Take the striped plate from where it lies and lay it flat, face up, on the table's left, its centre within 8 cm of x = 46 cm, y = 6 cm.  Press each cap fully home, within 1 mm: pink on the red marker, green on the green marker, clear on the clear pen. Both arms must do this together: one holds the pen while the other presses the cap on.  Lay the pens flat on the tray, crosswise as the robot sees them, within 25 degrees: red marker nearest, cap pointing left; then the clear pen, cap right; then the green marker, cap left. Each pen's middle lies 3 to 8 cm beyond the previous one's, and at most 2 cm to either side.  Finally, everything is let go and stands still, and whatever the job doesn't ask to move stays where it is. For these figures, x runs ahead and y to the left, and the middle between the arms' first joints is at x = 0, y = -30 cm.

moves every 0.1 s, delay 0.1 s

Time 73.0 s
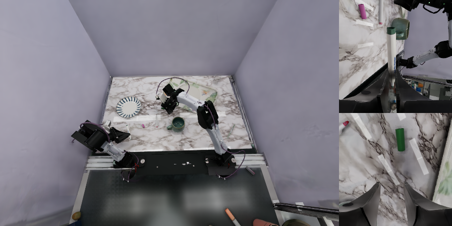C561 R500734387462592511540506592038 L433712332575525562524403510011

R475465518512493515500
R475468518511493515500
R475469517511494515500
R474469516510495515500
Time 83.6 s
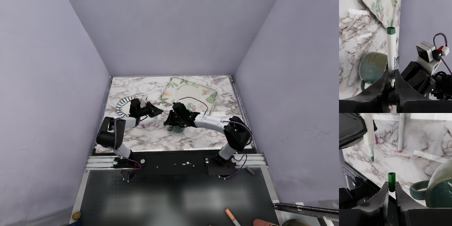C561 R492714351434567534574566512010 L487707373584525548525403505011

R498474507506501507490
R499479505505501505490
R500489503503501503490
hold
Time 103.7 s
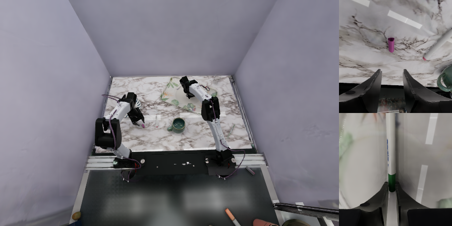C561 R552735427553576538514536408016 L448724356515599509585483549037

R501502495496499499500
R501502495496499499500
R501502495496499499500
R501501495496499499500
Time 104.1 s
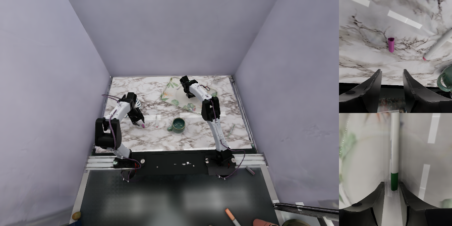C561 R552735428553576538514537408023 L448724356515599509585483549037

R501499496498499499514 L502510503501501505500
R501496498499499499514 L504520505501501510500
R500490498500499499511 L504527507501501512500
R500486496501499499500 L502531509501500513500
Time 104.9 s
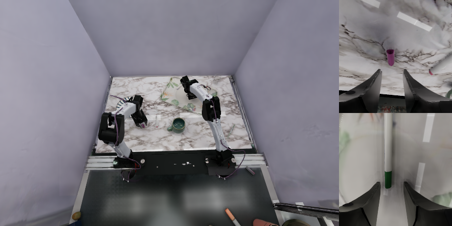C561 R552735424552578534515531406037 L450734355505600504588494548037

R492448507513499502500 L497508509501499504485
R491442510516499503500 L497507509501500504489
R491443513517499503500 L498505509501500504500
R490444514517499503500 L498505509501500503500
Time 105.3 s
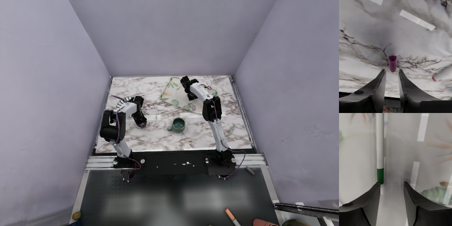C561 R552732421551580532516528405038 L450737355503600501587497549023

R489448515517499503500 L498504510502500503500
R489451514516499502500 L498504510502500503500
R488451512516499502500 L498504510502500503500
R489450512516499502500 L498504510502500503500
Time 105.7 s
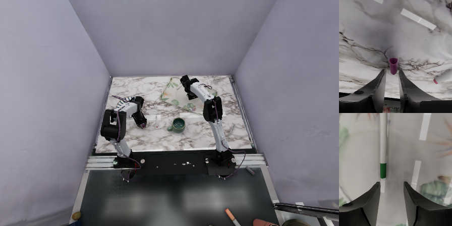C561 R550729420550580534517530406038 L450738355503600500587498549023

R490449512516499502500 L498504510501500503500
R491449512516499502500 L499503510502500503500
R493453513516500502500 L499503510502500503500
R494456513515500502500 L498503510502500503500
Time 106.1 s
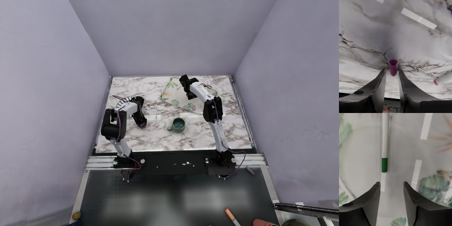C561 R549726419549579536518531407038 L450739355503600499587498549023

R495458514515500502500 L498503510502500503500
R495459514515500502500 L498503510502500503500
R495459514515500502500 L498503509502500503500
R495458516516500502500 L498503507502500503500
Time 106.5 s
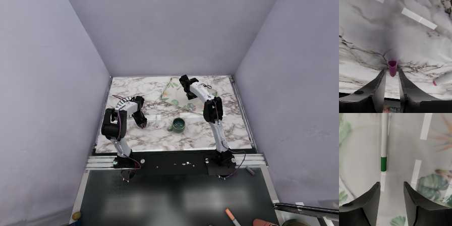C561 R549726419549579535518530406038 L450739356502600498587499549023

R494458517516501502500 L498503506502500502500
R496466515514501501500 L498503504
R499480512509501500500 L498503503
R501493509505501500500 L498503503
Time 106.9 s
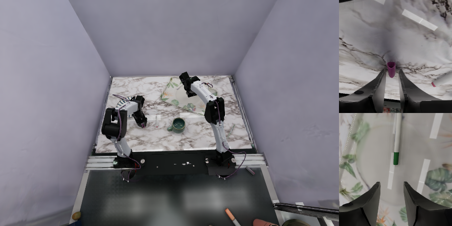C561 R547716421547577544518541410038 L450739356501600499587499549023

R502502505 L498503503
R502503503 L498503503
R502504501 L498503503
R502505500 L499503503
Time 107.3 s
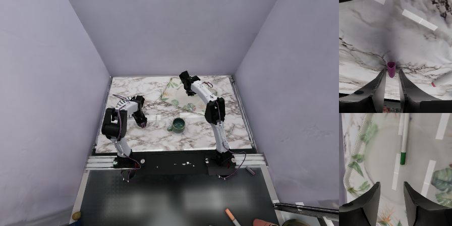C561 R546715423547575547518544412038 L450739356501600499587499549023

R502505500 L498503503
R502505500 L499502503
R502505500 L498503503
R501504499 L498503503
R500504499 L498503503
R499504499 L498503503
R499504499 L499503503
R500504499 L499502503502500501477
R500504499 L499503503502500501477
R500504499 L497503501501500502485
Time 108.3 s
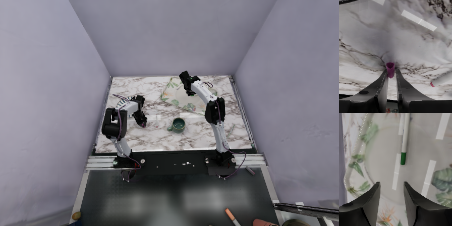C561 R546715423547575547518544412038 L450739357502600500587498549013

R499504499 L497503498500500501490
R499504499 L497503498500500501490
R500503499 L497503498500500501490
R491503492497494499500 L497494499503500501490
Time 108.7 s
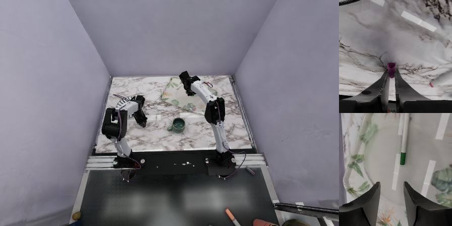C561 R546715423547575547518544412038 L450739357501600501587498548011

R482502485496489499500 L497486499507500500490
R472502476493482498500 L497475499511500499490
R462499469493477499500 L498464499515500498490
R465487477497480502500 L501466498512500497490
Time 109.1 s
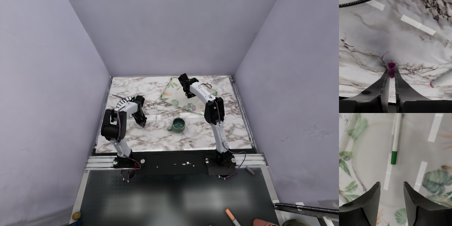C561 R545721419547576544526535410038 L449737358500600506587497548011

R462476478499479504500 L504466490506506491490
R463473479500478504500 L507470481499513487490
R472478483500483504500 L507477478495513487490
R466483477498480503500 L510475469494517484490
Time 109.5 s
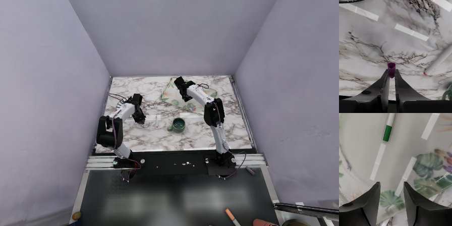C561 R536721411539579547543529415038 L449729359504599516589490545010

R462485475497478503500 L515472463495520481490
R471486479497482503500 L515474468497518483490
R467484476497480503500 L516475462496519481490
R464482474497478504500 L517479455494521480490
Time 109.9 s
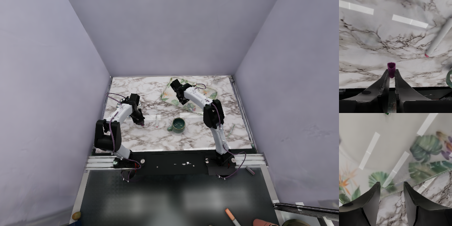C561 R527722405532582548558523422038 L451724354516598513592481534010

R471482479498482504500 L514484458493518482490
R466482475497479504500 L516482455493519480490
R464483473496478504500 L518480453494521479490
R471483478498482504500 L516482459494517481490
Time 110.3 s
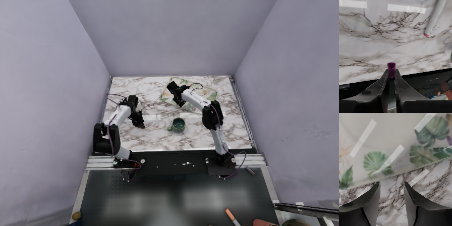C561 R520722399524585547571518432038 L454722347528596506594471521010

R467482474497480504500 L517480455494519479490
R465482471496478504500 L519479454494520478490
R471482476497482504500 L516481458494517480490
R467481473496480504500 L518479455494518479490
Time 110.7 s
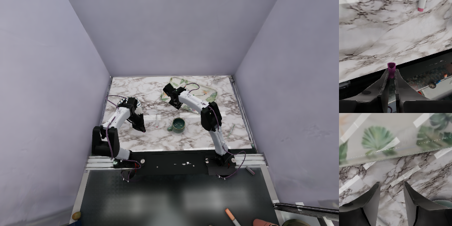C561 R512723392516587546582514444038 L457720339539592498592461507010

R465481471495478503500 L519477453494519477490
R471480477497482504500 L517479458494516479490
R466482475496480503500 L519477454494518478490
R465489471494478502500 L521475452494519476490
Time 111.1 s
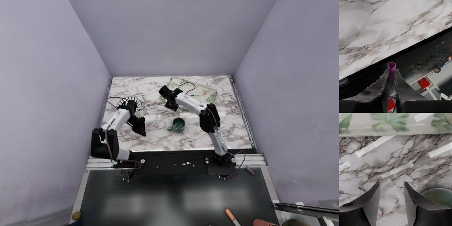C561 R504722385509590543590511459038 L459718332549587489587451496010

R471489477495482502500 L519477458494516478490
R467495473493479502500 L519475455493517477490
R467502468491478500500 L520474453493518475490
R473502475492482500500 L518476458493515478490
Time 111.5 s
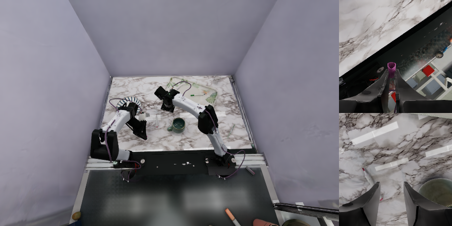C561 R496719379501591540596510474038 L462716324556580479579441485010

R469502471492480500500 L519474455493517477490
R467501467491478500500 L520472454493517475490
R473499474493482501500 L518474459493514478490
R473506475494484501500 L518474459492513478490
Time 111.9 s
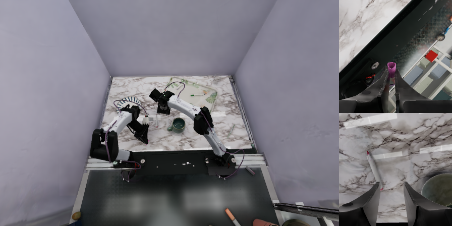C561 R488720373496594534599508491038 L465714315561572466568431474010

R478512478494487500500 L517475464493511479490
R477513482495489501500 L517475464493510479490
R478511485496490502500 L515476467492508481490
R484505487497493502500 L515478470493505483490
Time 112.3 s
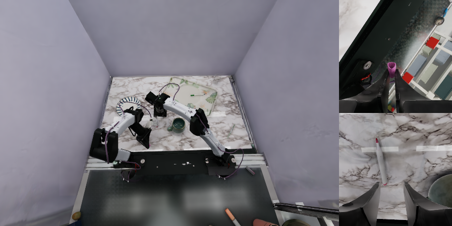C561 R482725368494595529600506502038 L468712308562565456556424468010

R488498491498495503500 L515479473493503485490
R491494494499497503500 L515481475493502486490
R492494495499497503500 L515482478494501487490
R492495494499498503500 L514483481494499488490
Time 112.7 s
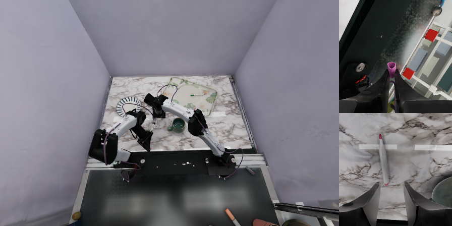C561 R481726367494596528600505505038 L471712303562561451550421465010

R492495495499498503500 L514483482494499488490
R493496495499498503500 L514483483494498488490
R494497496499498502500 L513483484493498489490
R497499498 L511483486493497490490
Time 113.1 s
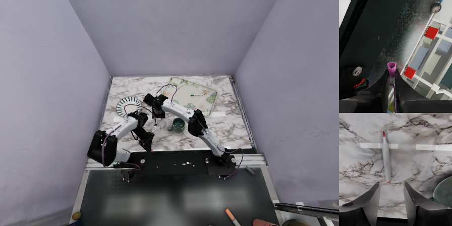C561 R480725366492596527600507507038 L472712301563559449546419463010

R498499500 L509483488493497491490
L508482489493496491490
L507482489493497491490
L507482488493497491490
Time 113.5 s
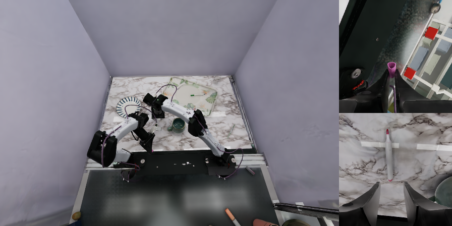C561 R479725365490596526599508508038 L473712300563558449545419463010

L506483489493497491490
L506483489493497492490
L505486491493498494490
L504489494495499495490
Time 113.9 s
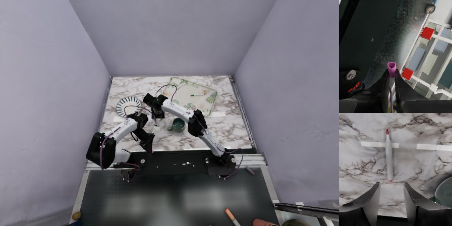C561 R479725365490596526599508508038 L474710299566555449543416466010

L503493497496499497490
L502496499
hold
hold
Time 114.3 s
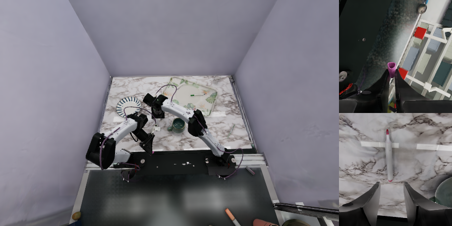C561 R479725365490596526599508508038 L475707297569550448541413471010

L500502501
L500502501
L500502501
L500502501
L500502501
L500502502
L500502502
L500502502
L500502502
hold
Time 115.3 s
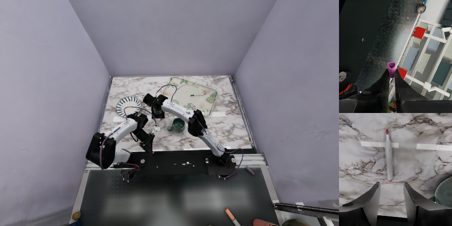C561 R479725365491596526599508508038 L475707297569550447540413471010

hold
hold
hold
R497509503501500501500
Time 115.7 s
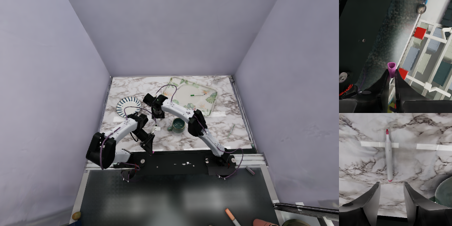C561 R479725365491596526599508508038 L475707298569550448540413470010

R493518506502500502500
R491525508502500502500
R492531508501499502500
R495528506
R497526505
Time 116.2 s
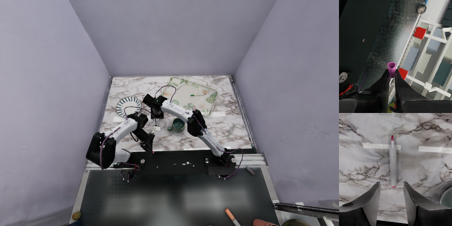C561 R476729367488595528599510509038 L475707298569550448540413470010

R497522504500500500500
R498521504
R499521503499500499485
R500520502499500498485
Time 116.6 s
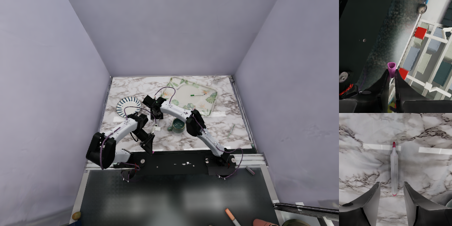C561 R475733368488595528599510509036 L475708298569550448540414470010

R500519502499500498489
R498516503
R497511504
R496507505
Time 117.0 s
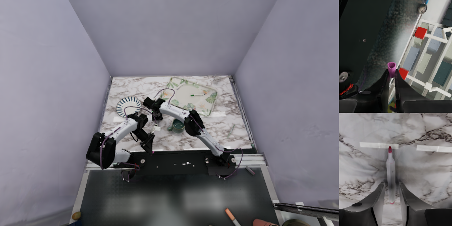C561 R476738368491596526599507509023 L475708298569550448540414470010

R497506504
R497507504
R498506504
R498507504
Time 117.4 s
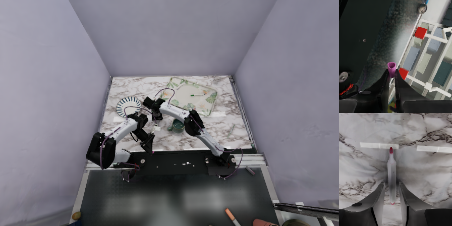C561 R476738368490596526599508509023 L475708298569550448540414470010

R498506503
R498507503
R499506502
R500506501
R501506500
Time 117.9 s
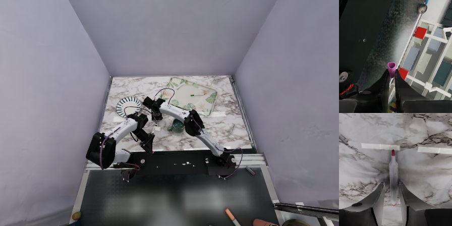C561 R475738369489596527599509509023 L475708298569550448540414470010

R501506500
R501506500
R501506500
R501506500
R501506500
R501506500
R501506499
R501506499499501499477
R501506499499501499477
R501506498499501499486
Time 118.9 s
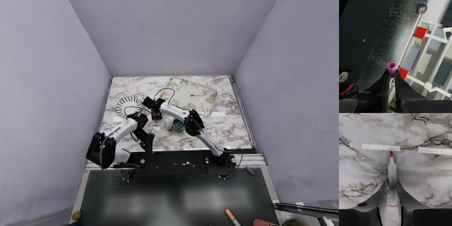C561 R475738369489595528599509509013 L475708298569550448540414470010

R502506497498501499490
R502506497498500499490
R502506497498501499490
R502497496499500500490 L500500507508503501490
R503489495500500501490 L501500514515506501490
R503478494501500502490 L501500521522508502490
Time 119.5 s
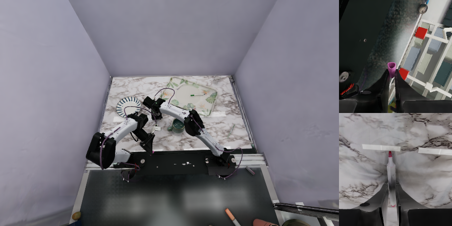C561 R475738370488595528599510509011 L475707298568552448540414468010

R504467493502500503490 L501501523525510503490
R503458493498495508490 L500503524527510503490
R503448493495491513490 L500503526528510503490
R503438492492486518490 L500504527528510503490
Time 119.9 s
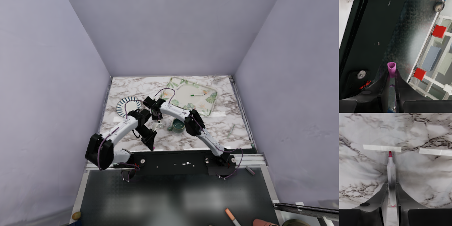C561 R475738369486595527599511510011 L476707304562564454538424447010

R502429491490483522490 L500504529529510503490
R501422488491481526490 L500503529529510504490
R497429486494484522490 L500503523523507502490
R500431481494483522490 L500502524523507502490
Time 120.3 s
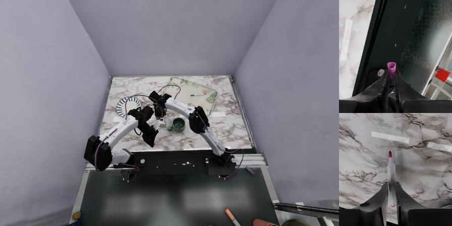C561 R478731371472595515595525517011 L476707311555575464533440427010

R504435479493482523490 L500501526524507502490
R510437473491480525490 L502500530528509502490
R516437472491479526490 L503499532530509502490
R519436475492479528490 L503499534531509501490
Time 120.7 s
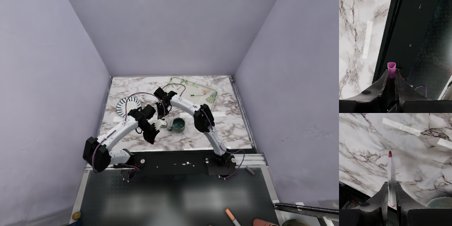C561 R481726367459591501588540525011 L476707316550583474528456415010

R519439474492479530490 L503498536531509502490
R519444470492478530490 L504497537532509501490
R519448467492478530490 L505496538532510501490
R520450467492477530490 L505495538533510501490
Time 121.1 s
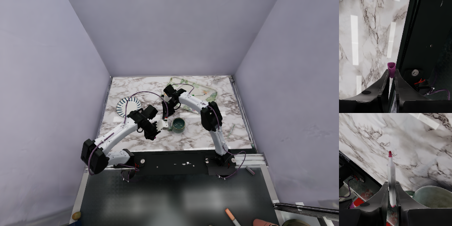C561 R490721364443581485575558530011 L476708322545589490519479404010

R521450467492477531490 L505495538533509501490
R522449466491478531490 L504496538532509501490
R525450462490478530490 L503497538532509501490
R528452459489478529490 L502499537531508502490
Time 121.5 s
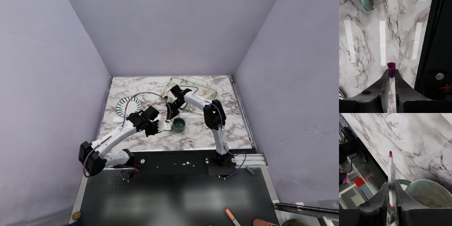C561 R497718360432565468556575535011 L477706330544590509508506400010

R517458460490481525490 L504498537532509502490
R505464461490484522490 L505496537532509502490
R497470467490489516490 L505494538532509501490
R495473472491493512490 L505493538533509500490
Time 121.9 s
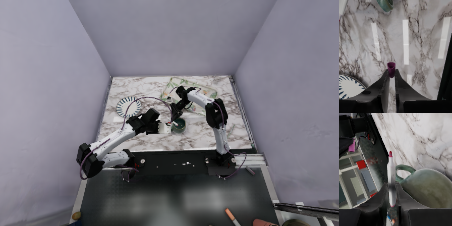C561 R502714356427551455536585538011 L477707337542587525497529404010

R496473477492496508490 L506492538533509500490
R497471481493497507490 L507490537533509500490
R498472482493498506490 L509488538534509500490
R498472482493498506490 L510487538534509499490
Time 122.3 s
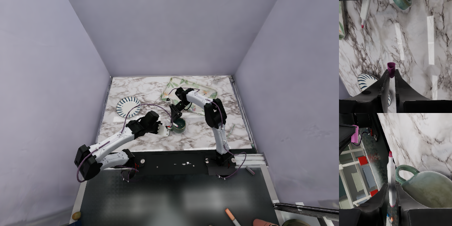C561 R502714354427548451532587538011 L477708345543581541485551415010

R498473484494498506490 L510486538534509499490
R499476487496499505490 L511484537534509498490
R500480492498500504490 L513482537534509498490
R500484496 L513481534533508497490
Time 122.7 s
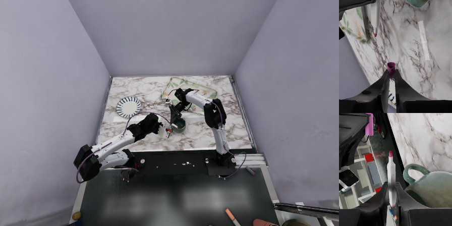C561 R501711350426542447528590533011 L480710351546571553473568432010

R500490500 L510480530528505496490
R500497501 L510482525522502495490
R500503501 L509484521517500495490
R500505502 L509487518514498495490
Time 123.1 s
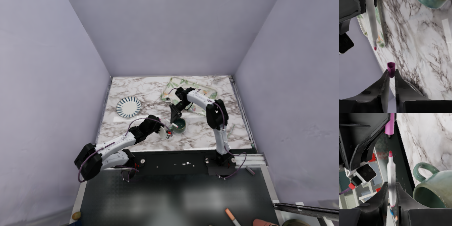C561 R501706349425540448525591534011 L483709357551560561467580450010

R500505502 L507491515511498496490
R500504502 L507493513510498496490
R500504502 L507493512509498496490
R500504501 L506493510509498496490
